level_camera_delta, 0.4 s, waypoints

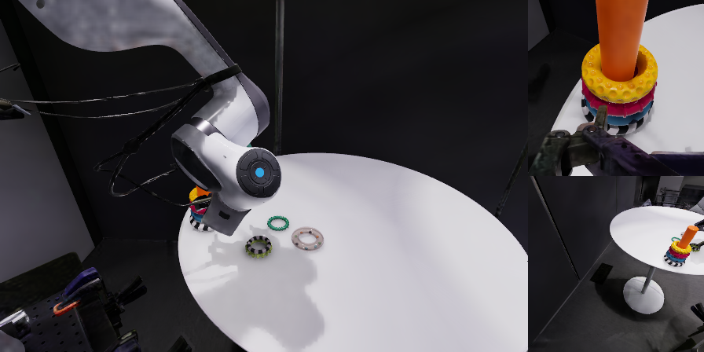R -113 386 584, -31 61 73, 91 -3 41, 88. Camera 494, -1 48 88, 100 2 0

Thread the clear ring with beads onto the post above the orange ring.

R663539437498496503500
